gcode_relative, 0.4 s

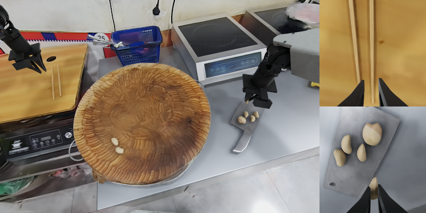R 579 -308 85, 0 1 -100, 20 98 1, 9. L 641 544 176, 0 0 -100, -50 87 0, 18. Camera 198 -15 555, 57 9 -81, 7 -100 -6

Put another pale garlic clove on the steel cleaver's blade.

T1 G91 G1 X12.5 Y-26.8 Z-32.7 A-0.4 B-0.2 C-0.3 S0.0
T2 G91 G1 X0.0 Y0.0 Z0.0 A0.0 B0.0 C0.0 S18.4
